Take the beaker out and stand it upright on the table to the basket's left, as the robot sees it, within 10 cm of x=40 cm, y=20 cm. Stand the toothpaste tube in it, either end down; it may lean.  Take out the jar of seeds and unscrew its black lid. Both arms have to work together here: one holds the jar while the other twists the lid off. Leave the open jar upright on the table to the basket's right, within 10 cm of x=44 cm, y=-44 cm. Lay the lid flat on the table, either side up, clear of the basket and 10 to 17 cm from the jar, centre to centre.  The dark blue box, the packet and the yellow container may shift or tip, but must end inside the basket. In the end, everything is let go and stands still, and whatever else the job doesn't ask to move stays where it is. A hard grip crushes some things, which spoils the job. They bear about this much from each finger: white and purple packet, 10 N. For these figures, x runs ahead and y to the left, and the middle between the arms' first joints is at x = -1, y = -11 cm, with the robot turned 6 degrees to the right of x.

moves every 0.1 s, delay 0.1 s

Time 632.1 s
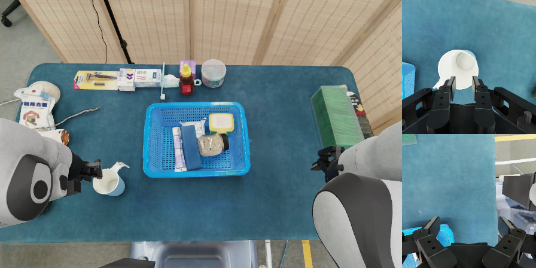C567 R568636268499600500490500400085e555550151 L427666283513599503405514472028e426545181

L526482505498480506540
L529494509497481504540
L533500512496480503531
L535501515496480503519
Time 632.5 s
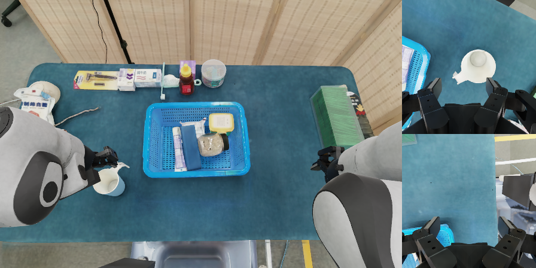C567 R568636268499600500490500400085e555550151 L436660286510599506412511454079e428546176

L539504519496480503506
L541506523496480503500
L540507524496480503500
L542508526497480503500
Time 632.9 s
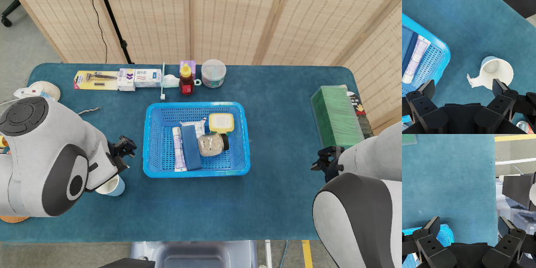C567 R568636268499600500490500400085e555550151 L448659290507600505422509438085e431544181

L543509527497479503500
L542509527498480503500
L543509527498479503500
L544508527498479502500
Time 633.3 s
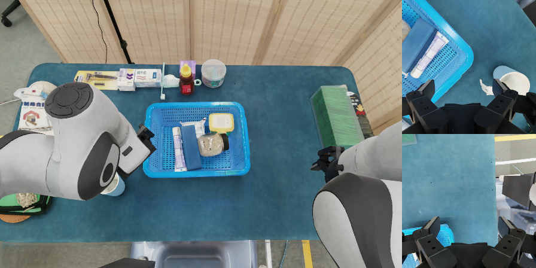C567 R568636268499600500490500400085e555550151 L460659296504600505435506424085e434543190

L543508526498480502500
L545508526498480502500
L545509527498479502500
L543509526498480503500
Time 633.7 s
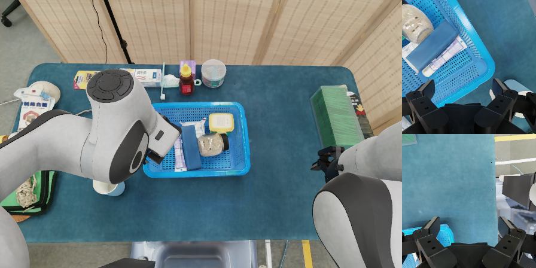C567 R568636268499600500490500400085e555550151 L473659302503600504451505413085e438542199

L543510526498480503500
L542510526497479504500
L539510525497480504500
L539514524497479505500
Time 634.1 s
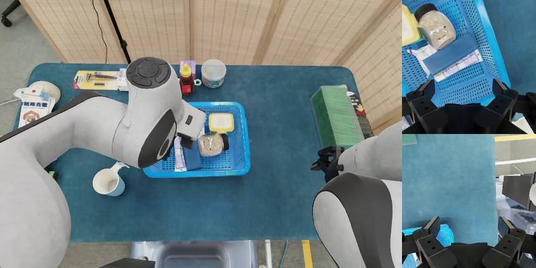C567 R568636268499600500490500400085e555550151 L486659308503600504469504405085e441543209

L540518524497478505500
L533518520497481505500
L531527518497480504500
L529533517497479505500
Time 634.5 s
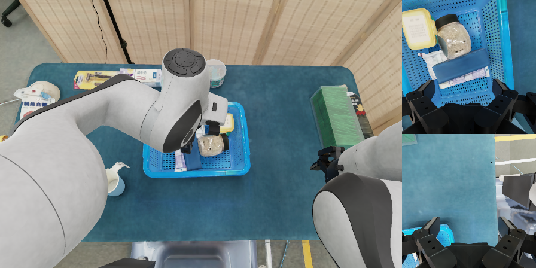C567 R568636268499600500490500400085e555550151 L497663313501600502488502401085e445546220

L522530514498482505500
L519533511498483504500
L514532509499485504500
L511531509500486504500
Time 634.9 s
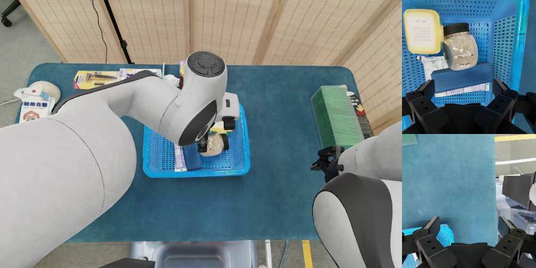C567 R568636268499600500490500400085e555550151 L503671315498600499506499400085e448549229

L509528509501488503500
L508525509501490502500
L505519509502493502500
L503516509502494503500
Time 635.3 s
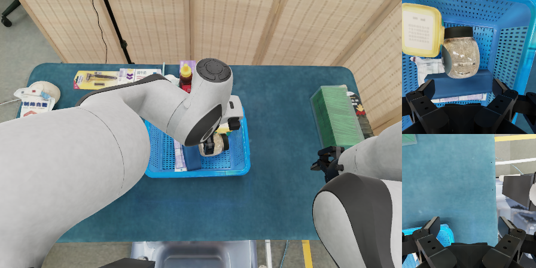C567 R568636268499600500490500400085e555550151 L506677315498600497515497401085e449551233

L503515508502494503500
L503515508502494503500
L504516508502494502500
L504517508502495502500
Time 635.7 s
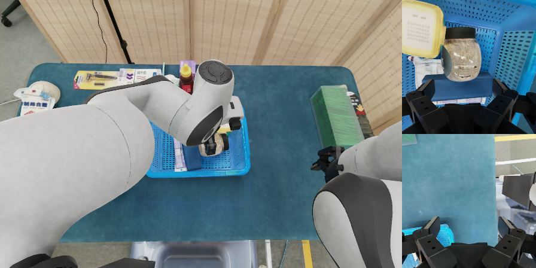C567 R568636268499600500490500400085e555550151 L506679315497600496520497402085e450553235

L503516508502495502500
L502514507502496502500
L502511507503497502500
L501508507503498502500
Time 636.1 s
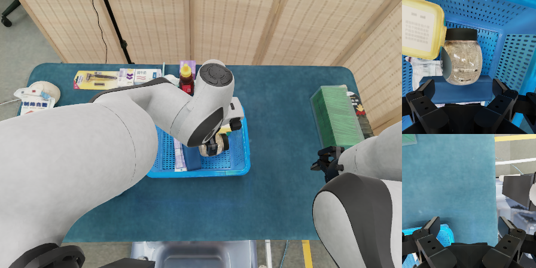C567 R568636268499600500490500400085e555550151 L507681315497600496522497403085e451553237

L501507507503498503500
L501507507503498503500
L501507507502499502500
L502507505
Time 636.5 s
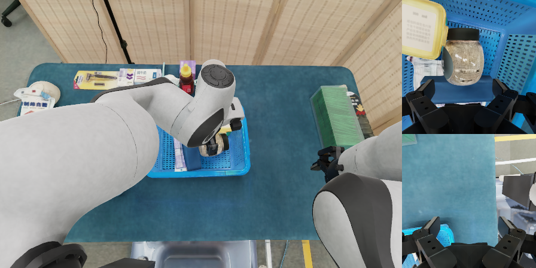C567 R568636268499600500490500400085e555550151 L507682316496600498523499403085e451554237

L501505504
L500503503
hold
hold
